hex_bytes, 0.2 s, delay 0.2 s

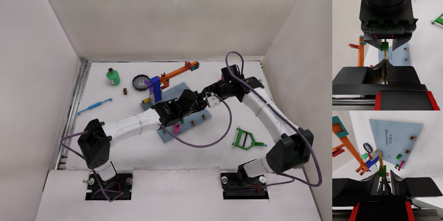R 164 738 499, -34 83 45, 39 56 -73, 31. L 119 728 475, 59 46 66, 39 55 -74, 6. Camera 950, -1 87 50, 100 1 0

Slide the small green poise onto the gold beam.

7F97EE7CA81080B801ABB7FE7FD803800800800FFF
